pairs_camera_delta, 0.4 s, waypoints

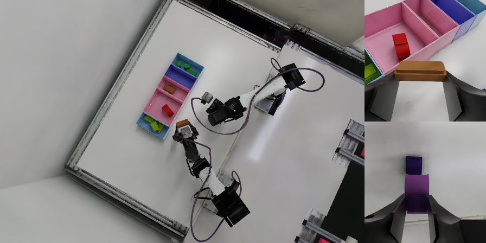R 184 -35 1249, -29 -8 95, 60 -79 12, 31. L 4 19 1203, -32 -89 32, 93 -36 -8, 63. Camera 1336, 0 -12 -99

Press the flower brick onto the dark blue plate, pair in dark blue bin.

R: position x=-10 y=-9 z=+3 rotation rx=+3.1 ry=-2.3 rz=+1.8 grip=-11 | L: grip=-11
